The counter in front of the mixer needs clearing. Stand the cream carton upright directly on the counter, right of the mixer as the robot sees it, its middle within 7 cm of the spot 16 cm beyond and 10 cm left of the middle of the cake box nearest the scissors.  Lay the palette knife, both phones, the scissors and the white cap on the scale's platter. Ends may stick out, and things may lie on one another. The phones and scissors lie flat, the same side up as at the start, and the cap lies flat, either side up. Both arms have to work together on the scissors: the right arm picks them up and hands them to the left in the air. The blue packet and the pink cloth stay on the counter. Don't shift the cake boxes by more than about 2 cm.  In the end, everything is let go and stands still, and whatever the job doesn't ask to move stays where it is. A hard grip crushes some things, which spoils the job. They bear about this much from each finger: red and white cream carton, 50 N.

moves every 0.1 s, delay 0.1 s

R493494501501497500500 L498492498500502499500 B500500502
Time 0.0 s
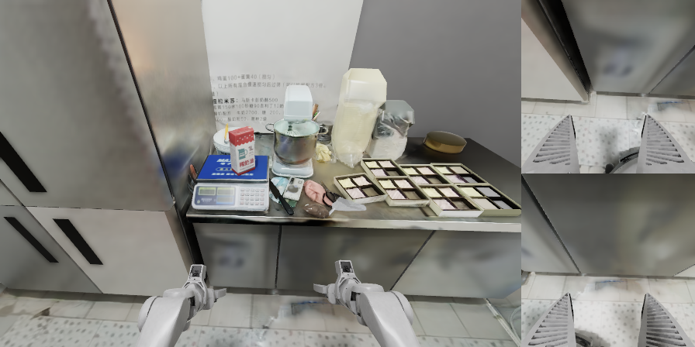C535 R566708354503586551600497499118e553607232 L448710349501586551600498501119e437607230 E500536

R486487502502493501500 L495483496500504499500
R474477503503487501500 L491475492500507498490
R467470504503483501500 L489470490500508497490
R460463505504479501500 L486467490500508498489
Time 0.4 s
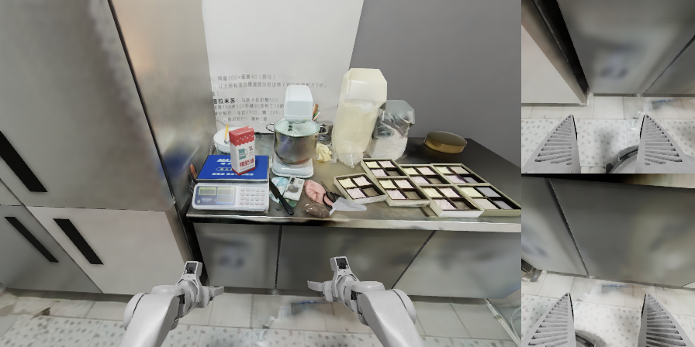C535 R553698356490583555598499518118e560607230 L445700347509585551600495492107e429604227 E500536

R458459506506477501500 L487466490500509498494
R457458506506475501500 L488466489500509498490
R456457506506475501500 L487467489500509498493
R456455509506475501500 L489467489500509498489
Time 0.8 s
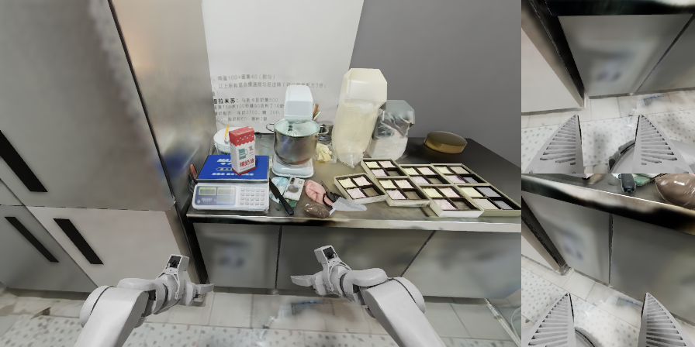C535 R537683357472579555589500546118e571607231 L442687344517585550598491481094e419600224 E500536

R455454510507475501500 L488467490500509498493
R457453512507476500500 L489467490499509498490
R457451514507476500500 L488467490499509498494
R458449516506476498500 L488466490500510498490
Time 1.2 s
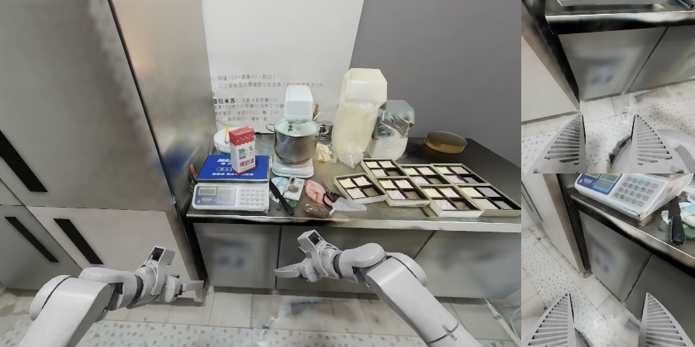C535 R515664359450574545564496577118e584604245 L437672340528584547594487468079e405591222 E500536

R460447517507477497500 L489467489500510498493
R463445519507478495500 L490467490500509498489
R463445519506479493500 L490466491500509498494
R466442524507480491500 L490467491500509498490e473467498
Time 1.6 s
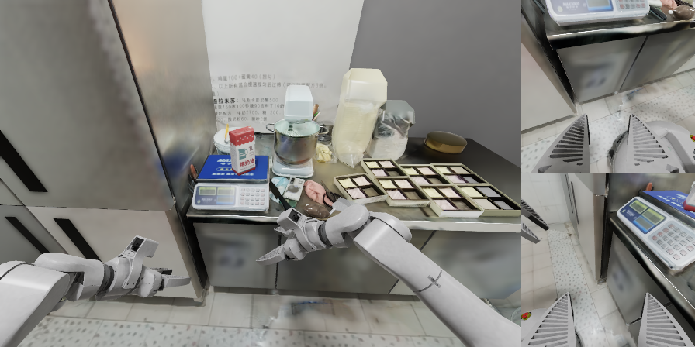C535 R497646361443575532536488593118e588597268 L433658337537582544588484456064e395580221 E500536

R468440526508480491500 L490467491500510498493e474465497
R470438527508481489495 L489470490500509499490
R469437528508481488495 L490473491500508498495
R468433529509481487494 L495482492500506498500
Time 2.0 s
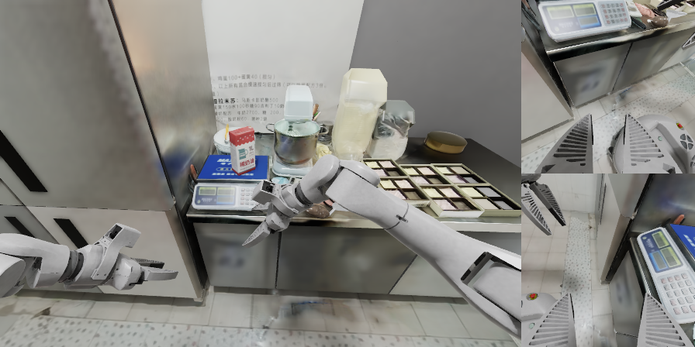C535 R484627366447582521506479598113e583581295 L429645334544580540582482446053e388571221 E500536

R468432529509481486500 L496489495500504499500
R467431527509481486500 L499493496
R466431527509481487500e464415550 L499495498e494489500
R466434524509481487495e461415538 L500498498e495490501
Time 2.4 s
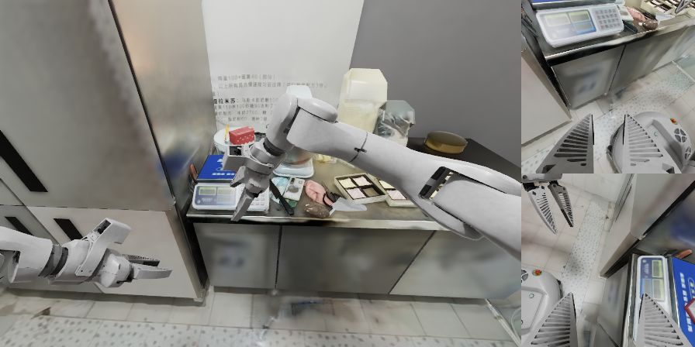C535 R473609372458589515478474594111e572559313 L429642333546580539581481444053e386567220 E500536

R468432526509482487495 L498501499
R472445517507485490500
R476458512506488492500
R485474508504493494500e477461501
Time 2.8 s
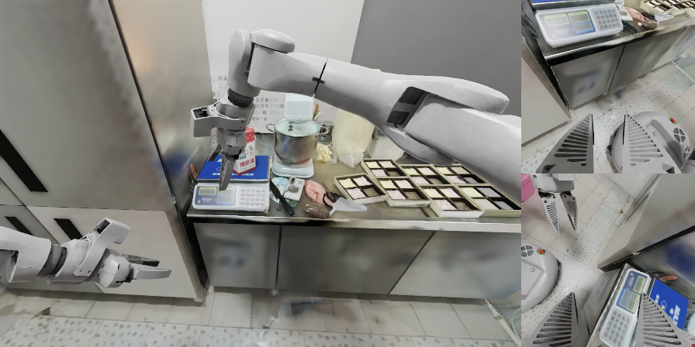C535 R463589379468594516455471585106e558535321 L428643333545580539581481444053e385565220 E500536

R489479505502495497500
R494486505502497498500 Le497493501
R497493502 Le496492501
R498497500e500487500 L498501499
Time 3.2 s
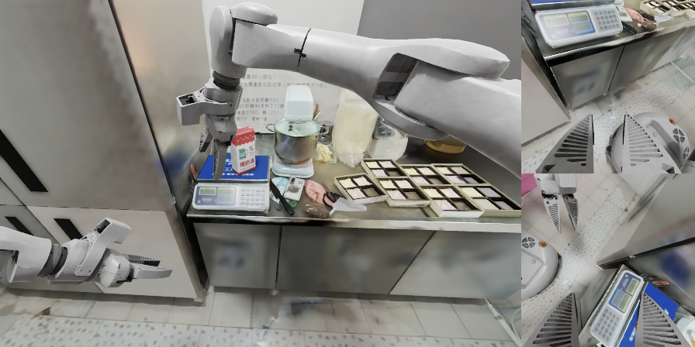C535 R460584380471594516451471582106e552526321 L428643333546580539581481444053e384564220 E500536

Re503489500
R500495503
R500498502
hold
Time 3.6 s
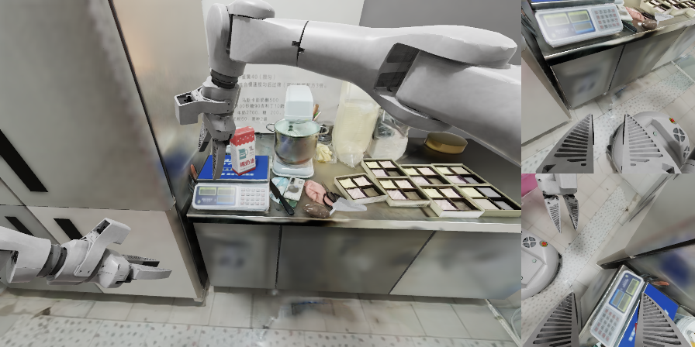C535 R460583380471594516450471582106e552524321 L428643332545580539581481444053e384563220 E500536

hold
hold
hold
B505498500
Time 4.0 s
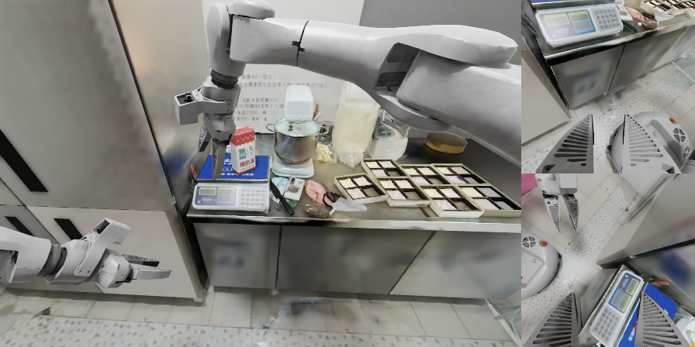C535 R460583380471594516450471582106e552524322 L428643333546580539581481444053e384563220 E500536

B509496501
B514494502
B517492503
B519490503
B520489503
B520489503
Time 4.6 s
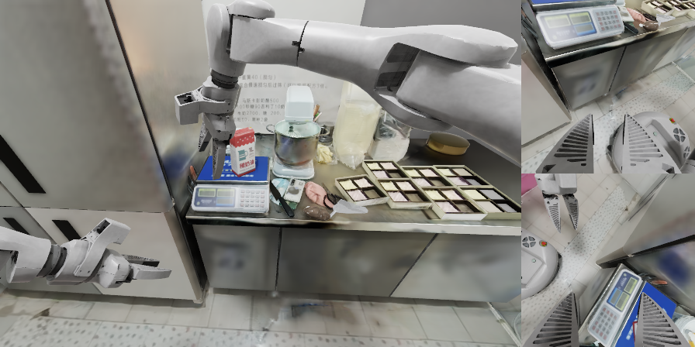C536 R461585381471594516451471582106e553525322 L429644333546580538581481444053e384564220 E500536

B521489503
B521489503
B521489503
B520489503
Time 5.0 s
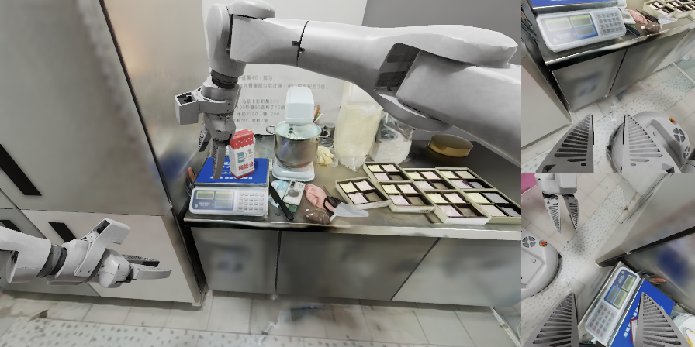C536 R462586381471594517451471582106e553527321 L429645333546580538580481443053e384565221 E500536

B520489503
B520489503
B520489503
B520489503
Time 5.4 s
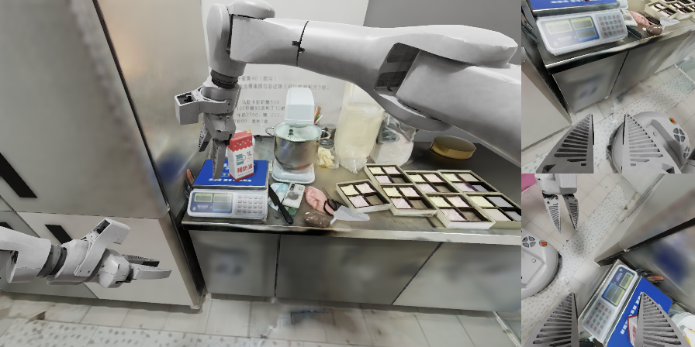C536 R464580382471594516451471582106e557521323 L433639335546580538580481444053e388559222 E500536

B520489503
B520489503
B521489503
B521489503
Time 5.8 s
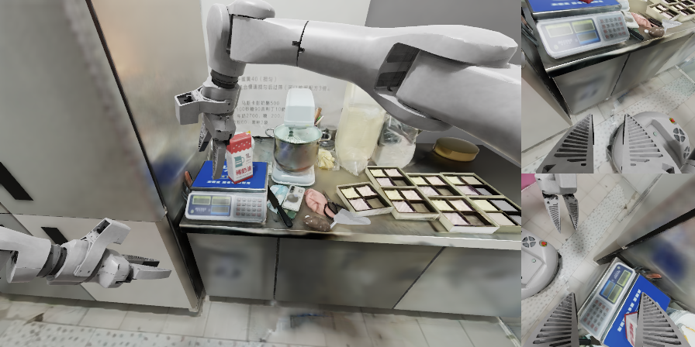C535 R463583381471594516450471582106e556524322 L432642333546580539581481444053e388563220 E500536

B521489503
B521489503
B520489503
B520489503
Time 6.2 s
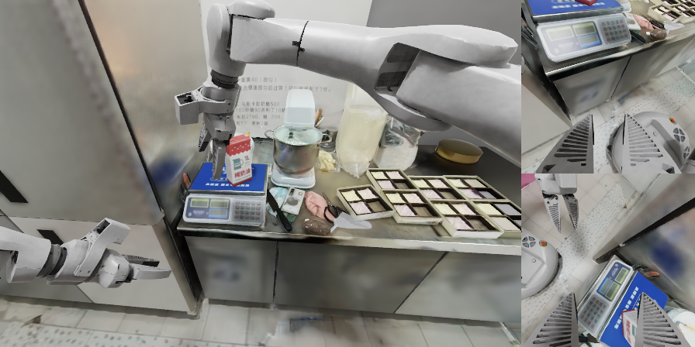C536 R460584380471594516451471582106e552524321 L428643333546580538581481444053e384563220 E500536

B520489503
B520489503
B520489503
B520489503
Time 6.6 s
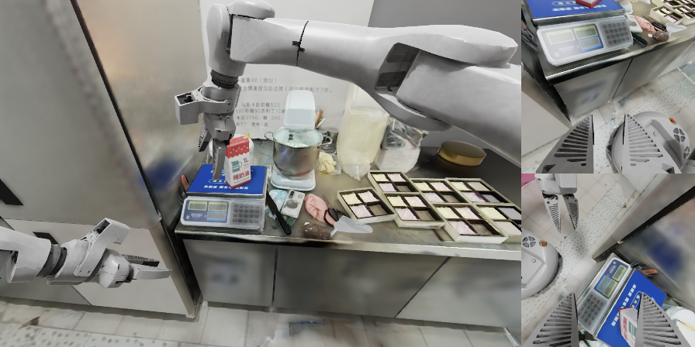C535 R462585382471594516450471582106e555525323 L431644334546580539581481444053e386564222 E500536

B520489503
B520489503
B520489503
B521489503
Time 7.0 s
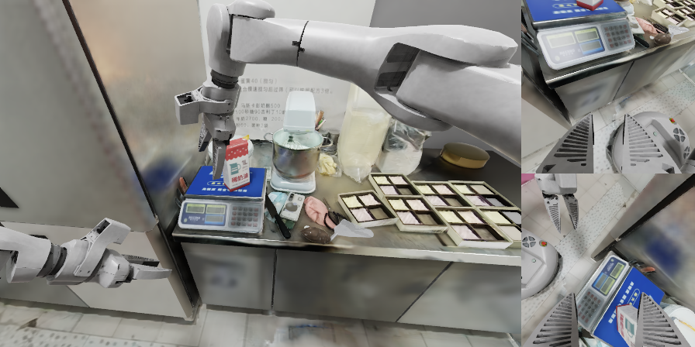C536 R461584380471594516450471581106e554525322 L429643332545580539581481445053e386564219 E500536

B521489503
B521489503
B520489503
B520489503
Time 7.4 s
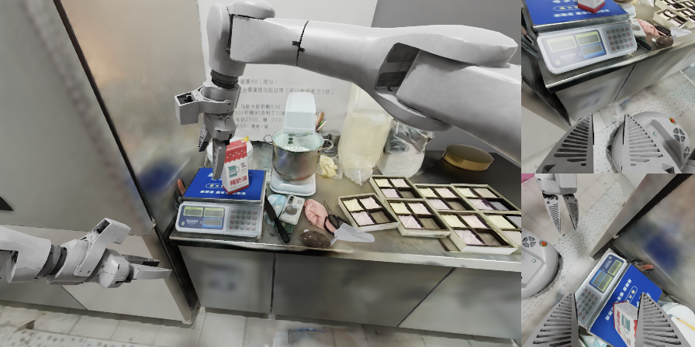C536 R462584380471594516450471582106e554525321 L430643332546580539581481444053e386564220 E500536

B520489503
B520489503
B520489503
B520489503
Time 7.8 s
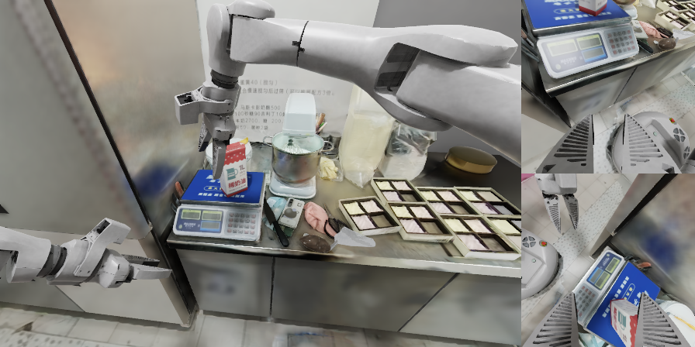C536 R460587385471594516451471582106e553528326 L429646338546580538580481444053e384567225 E500536

B520489503
B520489503
B520489503
B521489503
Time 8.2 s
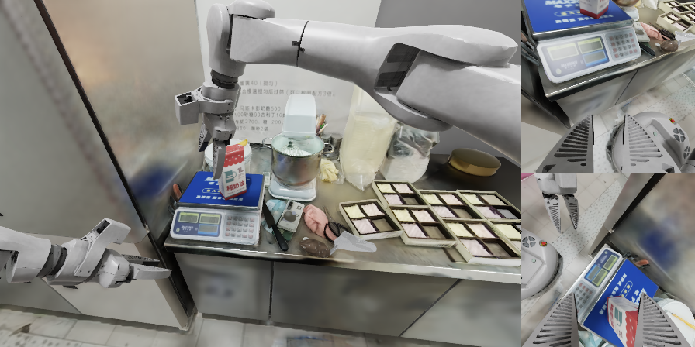C535 R461583380471594516450471582106e553524321 L429642332546580539581481444053e385563219 E500536

B521489503
B521489503
B520489503
B520489503
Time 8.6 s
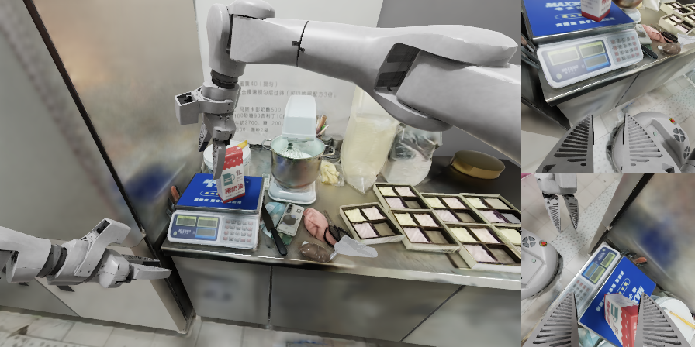C536 R461582383471594516450471581106e554523325 L429641335545580539581481445053e386561222 E500536

B520489503
B520489503
B520489503
B520489503
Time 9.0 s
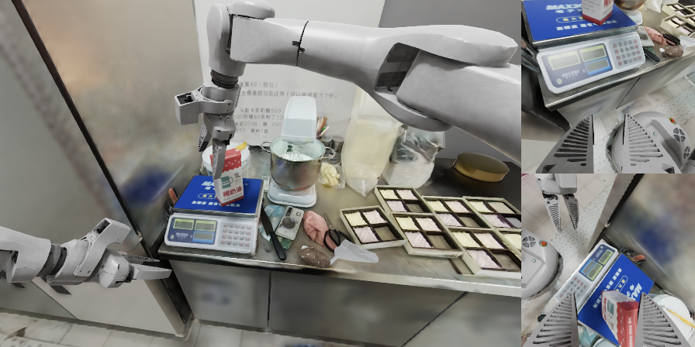C535 R464583383471594517452471583106e555524322 L431642335546580538580481442053e384563224 E500536

B520489503
B520489503
B520489503
B521489503
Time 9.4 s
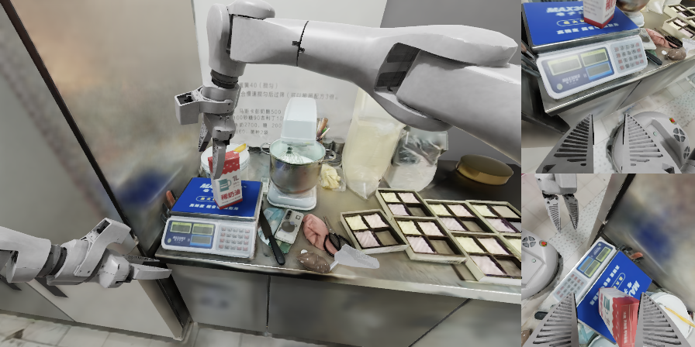C536 R462583380471594516451471582106e555524321 L430642333546580538580481444053e386563220 E500536

B521489503
B521489503
B520489503
B520489503
